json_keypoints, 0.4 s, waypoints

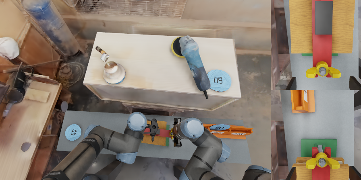R 320 -109 904, 0 0 -100, -100 5 0, 88. L 335 102 901, 1 0 -100, -100 6 0, 87. Camera 252 84 1770, 35 5 -94, 6 -100 -3
{"right": {"points": [320.5, -109.8, 1023.8, 374.2, -111.7, 903.7, 266.7, -106.8, 903.8]}, "left": {"points": [334.3, 101.5, 1020.8, 281.5, 105.3, 900.6, 388.4, 98.3, 901.1]}}

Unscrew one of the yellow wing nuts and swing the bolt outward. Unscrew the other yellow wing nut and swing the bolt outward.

{"right": {"points": [318.1, -104.0, 978.4, 371.9, -107.9, 858.5, 264.5, -100.7, 858.3]}, "left": {"points": [331.7, 103.0, 979.4, 278.8, 106.7, 859.2, 385.7, 99.8, 859.7]}}
